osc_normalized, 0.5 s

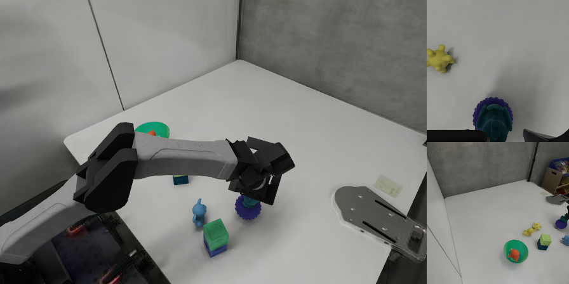R 535 -221 136, 56 21 -80, 35 -94 0, 74. Camera 172 -414 721, 52 51 -69, 70 -71 0

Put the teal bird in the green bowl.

[-0.002, 0.003, -0.005, 0.000, 0.000, 0.000, -1.00]
